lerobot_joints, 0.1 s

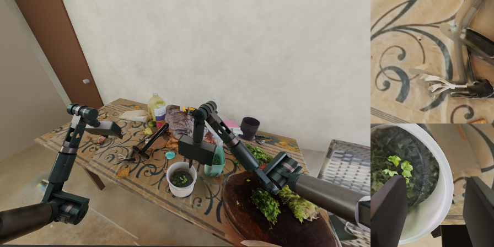R joints -37 99 50 -82 33 126 78, 465 -55 166, 0 0 -100, -42 -91 0, 33. L joints -122 -87 104 -106 -6 109 -12, 652 406 179, 47 -3 -88, -7 -100 0, 80. Torso joints 112. Base. Camera 100 -2 673, 81 -1 -58, 0 -100 2
{"right_j1.pos": -37.2, "right_j2.pos": 98.7, "right_j3.pos": 50.2, "right_j4.pos": -82.3, "right_j5.pos": 32.9, "right_j6.pos": 125.6, "right_j7.pos": 77.6, "right_grip.pos": 42, "left_j1.pos": -122.2, "left_j2.pos": -86.7, "left_j3.pos": 103.6, "left_j4.pos": -105.7, "left_j5.pos": -6.4, "left_j6.pos": 108.6, "left_j7.pos": -11.8, "left_grip.pos": 100, "t1.pos": 112.0, "forward.pos": 0.0, "left.pos": 0.0, "turn_left.pos": 0.0}

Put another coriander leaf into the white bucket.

{"right_j1.pos": -34.8, "right_j2.pos": 93.7, "right_j3.pos": 50.8, "right_j4.pos": -86.9, "right_j5.pos": 39.0, "right_j6.pos": 128.5, "right_j7.pos": 75.7, "right_grip.pos": 41, "left_j1.pos": -122.2, "left_j2.pos": -86.7, "left_j3.pos": 103.6, "left_j4.pos": -105.7, "left_j5.pos": -6.4, "left_j6.pos": 108.6, "left_j7.pos": -11.8, "left_grip.pos": 100, "t1.pos": 112.1, "forward.pos": 0.0, "left.pos": 0.0, "turn_left.pos": 0.0}
